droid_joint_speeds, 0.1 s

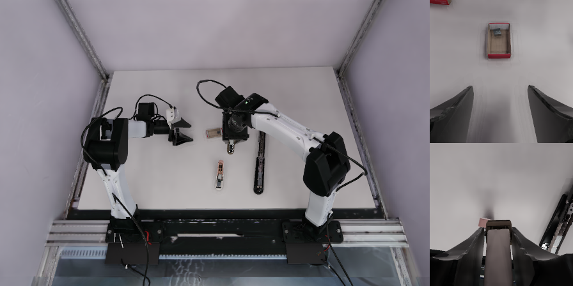R joints 41 105 93 -58 7 40, 297 -38 151, 34 14 -93, 5 -99 -14, 26. L joints -4 117 59 5 70 51, 392 135 50, 15 -95 -26, -99 -16 0, 60. Camera -167 -6 957, 49 3 -87, 0 -100 -3

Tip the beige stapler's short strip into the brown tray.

[-0.13, 0.26, 0.18, -0.50, -0.39, -0.01, 1.00, 0.00, 0.00, 0.00, 0.00, 0.00, 0.00, 0.31]
